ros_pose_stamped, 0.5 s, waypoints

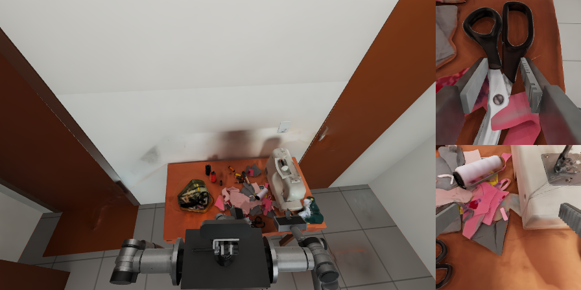R 309 -388 122, 78 3 -63, 5 -100 1, 92. L 262 -209 20, 9 -71 -69, -99 -12 0, 30. Camera -113 31 1274, 65 -2 -76, -1 -100 1
right_pose: {position: {x: 0.3093, y: -0.3880, z: 0.1217}, orientation: {x: -0.902, y: -0.026, z: -0.431, w: 0.004}}
right_gripper: {position: 0.0920}
left_pose: {position: {x: 0.2620, y: -0.2091, z: 0.0197}, orientation: {x: 0.689, y: -0.610, z: 0.295, w: 0.258}}
left_gripper: {position: 0.0298}

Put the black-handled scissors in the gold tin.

right_pose: {position: {x: 0.3112, y: -0.3900, z: 0.1237}, orientation: {x: -0.902, y: -0.026, z: -0.431, w: 0.005}}
left_pose: {position: {x: 0.2619, y: -0.2131, z: 0.0217}, orientation: {x: 0.691, y: -0.611, z: 0.289, w: 0.258}}
left_gripper: {position: 0.0103}
